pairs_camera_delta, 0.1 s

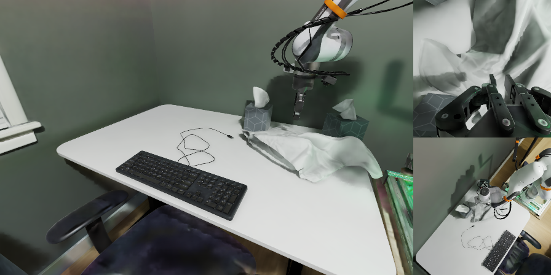R 374 -88 832, 1 90 43, -39 40 -83, 22. Camera 429, -1 -90 -44

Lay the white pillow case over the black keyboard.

position x=+4 y=+39 z=+18 rotation rx=+0.3 ry=-0.1 rz=+0.3 grip=+29
